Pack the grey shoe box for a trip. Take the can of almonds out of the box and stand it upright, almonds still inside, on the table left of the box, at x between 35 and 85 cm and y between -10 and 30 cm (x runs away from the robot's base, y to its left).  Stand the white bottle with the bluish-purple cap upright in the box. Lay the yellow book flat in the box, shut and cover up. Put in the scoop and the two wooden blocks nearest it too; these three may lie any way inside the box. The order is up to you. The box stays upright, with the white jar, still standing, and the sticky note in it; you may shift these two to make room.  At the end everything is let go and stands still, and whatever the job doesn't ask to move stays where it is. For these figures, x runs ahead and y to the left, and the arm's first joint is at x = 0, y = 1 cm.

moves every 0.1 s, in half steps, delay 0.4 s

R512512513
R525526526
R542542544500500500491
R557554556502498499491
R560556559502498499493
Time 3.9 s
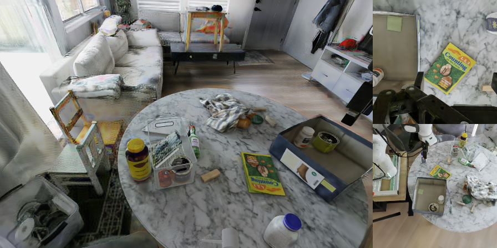C540 R609565334501600496414499449088e666483232

R560558561501498498494
R560556561501498498494
R558554560501498498495
R560556559501496498494
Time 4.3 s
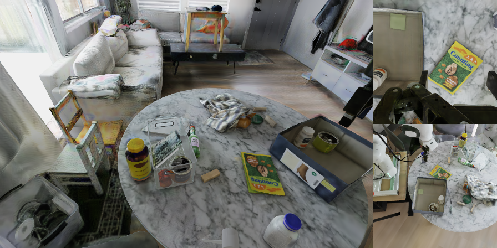C540 R614570340500600497414498450079e665482234

R560556561501496498494
R560554559
R560554561501498498495
R561554563501498498495
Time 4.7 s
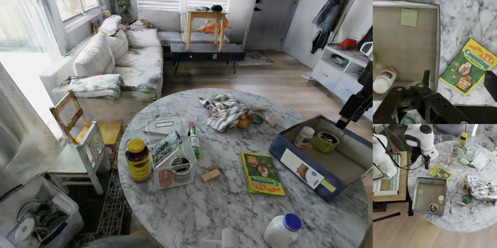C540 R622578348499600497413498450072e663481240

R559550564
R558550566501496498494
R558552568501496498494
R554550567501498498495
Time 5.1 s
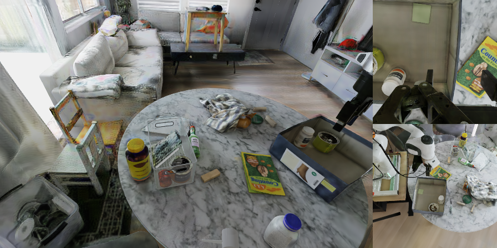C540 R630587356499600498413498450064e660480247

R554552569500498500494
R554552569500498500494
R554552569500498500495
R555554571500498500494
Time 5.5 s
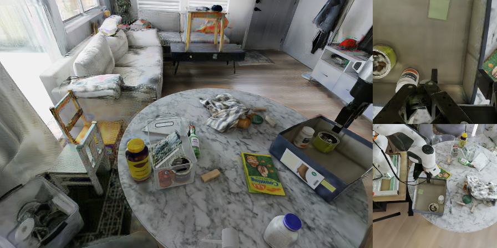C540 R639595364501600499414500449055e657481256

R555554571500498500494
R552552570500498500494
R552552570500500500495
R549548565500500500494
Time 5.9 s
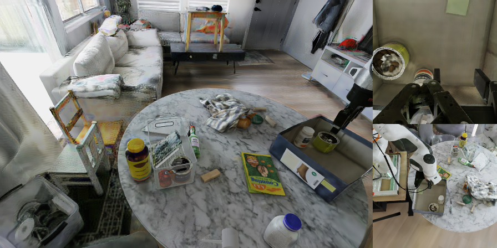C540 R647603372501600499414500449049e653482266

R543542558
R537534552
R530526543
R524520539
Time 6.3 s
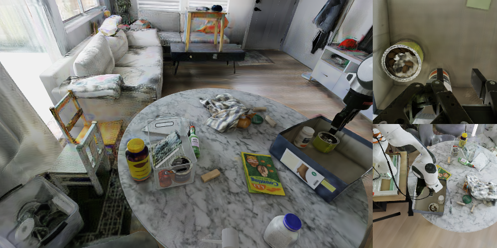C540 R654611380501600500414500449040e649485276

R521516533
R517512528
R514510527
R514510525
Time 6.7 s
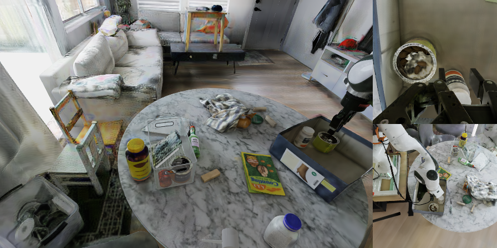C540 R660616385501600499414501450037e647489284

R513510523
R513510521
R510508518
R505504515
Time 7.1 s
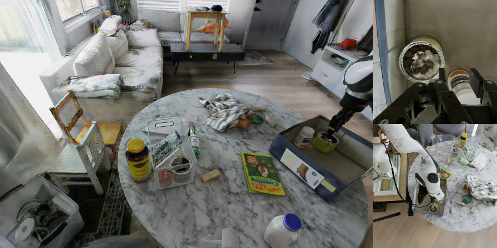C540 R662618388501600499414501450037e646490288

R502502514
R500500513
R500498513
R501498510
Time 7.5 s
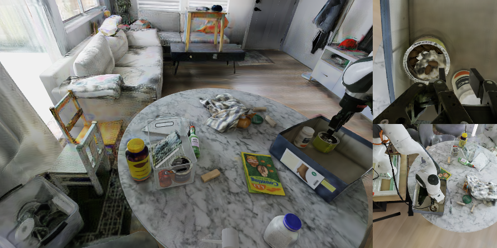C540 R663620389502600499414501450037e646492289

R500500508
R502500506
R501502502
hold
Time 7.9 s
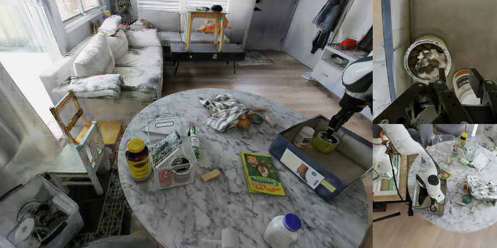C540 R664620390501600499414501449037e646492290

hold
hold
hold
hold
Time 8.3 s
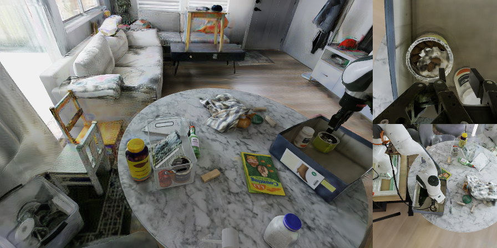C540 R664620391501600500414501449037e646492291

R499522498
R499546498
R499572498
R502592499
R504588499
R506578498
R506554498
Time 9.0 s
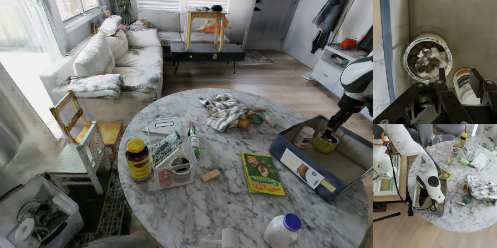C540 R663623391500600499414500449037e646493292

R504536501
R502518501
R501506504
hold
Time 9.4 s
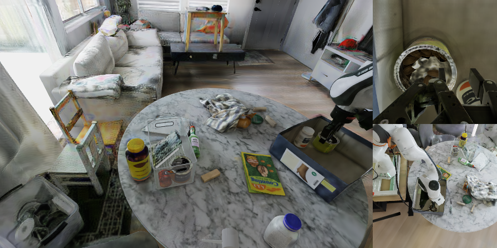C540 R663635390500600498414500449037e644498299

hold
hold
hold
R501502502502498501463
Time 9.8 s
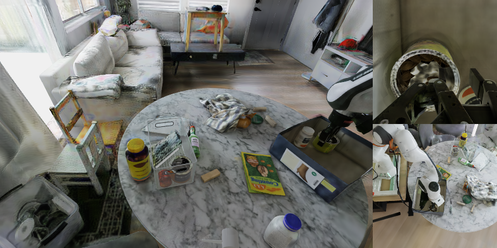C540 R664638390500600499414500449037e644500301

R502502499502498499463
R501502498502500499466
R501500496500500500476
R499500496500500500485
R499498496500500500495
R499498496
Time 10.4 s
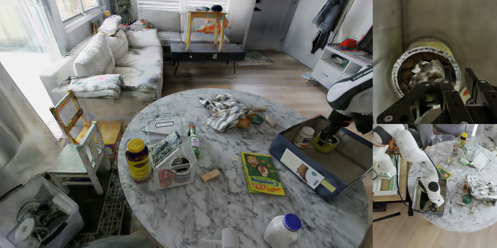C540 R664639391500600500414500449020e644500301

R499498496
R499498496
R499498496
R499498496
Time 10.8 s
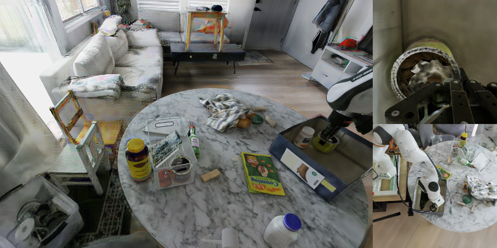C540 R664639391500600500414500449004e644500301

R499498496
R501498496
R501480496
R503464495
R505438496
R508414498
R509408495
R508410493
R506436492
R503460491
